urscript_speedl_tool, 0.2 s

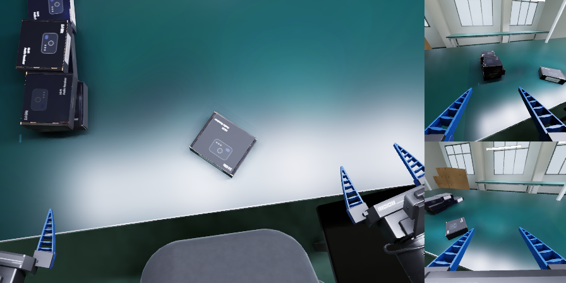R 282 875 149, -38 24 89, 92 -2 39, 101. L -339 887 62, 15 25 96, 99 -1 -15, 101. Camera 1037, 0 98 21, 100 0 0

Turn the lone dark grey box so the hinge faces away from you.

speedl(in_tool([0.007, -0.035, 0.033, 0.34, 0.10, -0.47]), a=5) # right
rq_move(0) # right
speedl(in_tool([0.000, 0.000, 0.000, 0.00, 0.00, 0.00]), a=5) # left
rq_move(0) # left
